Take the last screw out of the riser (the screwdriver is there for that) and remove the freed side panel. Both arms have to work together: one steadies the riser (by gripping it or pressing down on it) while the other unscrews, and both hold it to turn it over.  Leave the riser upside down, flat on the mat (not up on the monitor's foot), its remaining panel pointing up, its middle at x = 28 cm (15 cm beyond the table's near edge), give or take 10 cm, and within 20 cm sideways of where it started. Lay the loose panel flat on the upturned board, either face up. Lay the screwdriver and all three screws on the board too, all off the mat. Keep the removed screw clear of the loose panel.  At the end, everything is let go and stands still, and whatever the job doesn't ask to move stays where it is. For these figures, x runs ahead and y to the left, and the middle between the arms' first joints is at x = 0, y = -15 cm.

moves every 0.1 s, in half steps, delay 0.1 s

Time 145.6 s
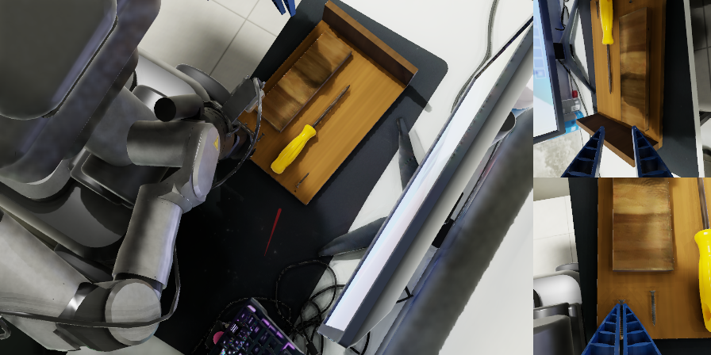C579 R490797330530589535577499436003e452712247 L510772375543565437450575543027e445673439

R501508502
hold
hold
hold
hold
hold
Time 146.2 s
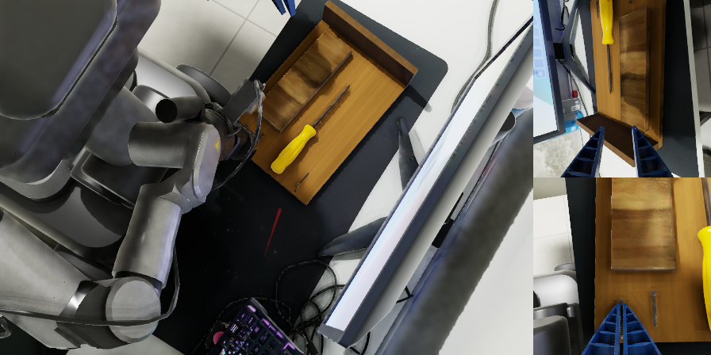C579 R490799330530589535577499436003e452713247 L510772375543565437450575543027e445673439

hold
R500498500502500499520
R500498500502500499520
R499500498500502500514
hold
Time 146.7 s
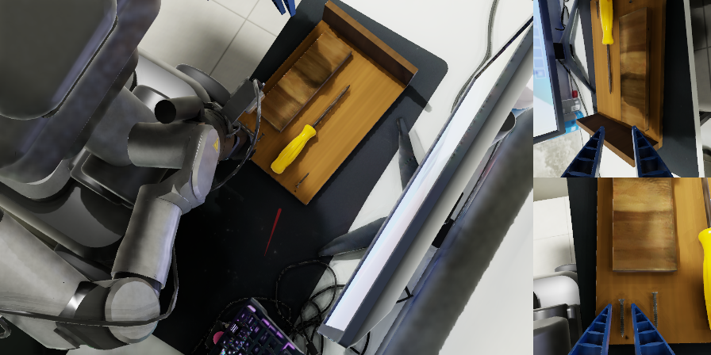C579 R490798330531588535577499436021e452713247 L510772375543565437450575543027e445673439

hold
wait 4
R499486498
R499472498
R493460481
R484454463
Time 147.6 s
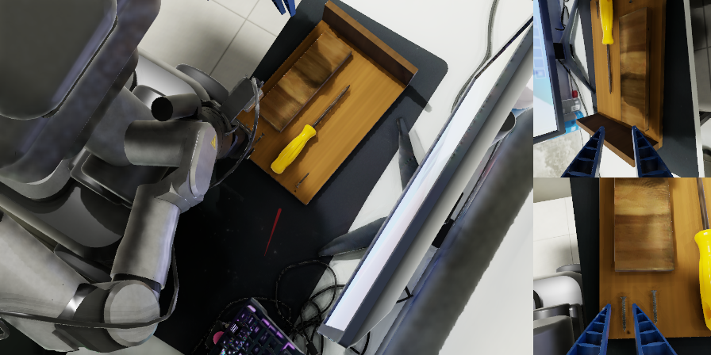C579 R489793329531588536577499436022e450711243 L510772375543565437450575543027e445673439

R470458441
R461460428
R456462419
R456462419
R454462420
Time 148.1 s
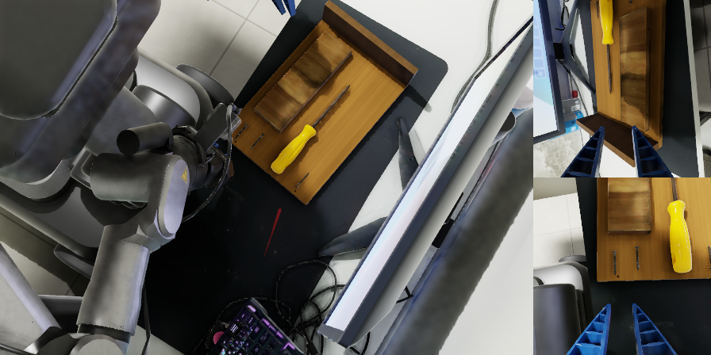C579 R479783312531588536576499435022e441701227 L510772375543565437450575543027e445673439

R454462420
R456464424
R461468428
R476480451
R487490473
